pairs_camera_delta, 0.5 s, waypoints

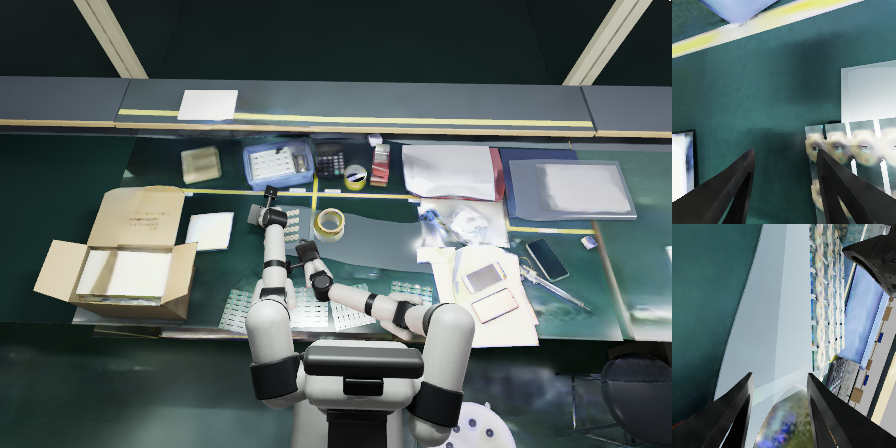R -113 76 1364, -29 -42 86, -22 -85 -48, 40. L -270 -27 1420, -26 -4 96, 93 26 26, 44. Camera 1268, -1 -47 -88

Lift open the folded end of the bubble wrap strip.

R: position x=+3 y=+7 z=-10 rotation rx=-0.5 ry=-0.6 rz=-0.4 grip=+3 | L: position x=+2 y=+5 z=+3 rotation rx=-0.4 ry=+0.5 rz=-0.4 grip=+1
